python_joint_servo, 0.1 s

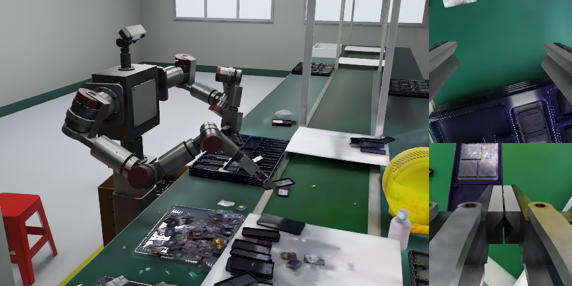R joints 154 -76 -100 -63 36 80 -13, 630 -132 103, 56 44 -70, 61 -79 -1, 1. L joints 9 96 -44 -65 -68 109 30, 375 80 109, -8 -23 -97, -95 30 0, 70. Camera 937 -1617 820, -32 88 -34, 94 34 0
right.servo_j([2.690, -1.322, -1.742, -1.106, 0.621, 1.396, -0.233])
right.gripper.move(0.001)
left.servo_j([0.160, 1.678, -0.775, -1.139, -1.178, 1.897, 0.524])
left.gripper.move(0.070)

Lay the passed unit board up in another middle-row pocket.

right.servo_j([2.631, -1.360, -1.837, -1.320, 0.763, 1.510, -0.243])
right.gripper.move(0.000)
left.gripper.move(0.072)
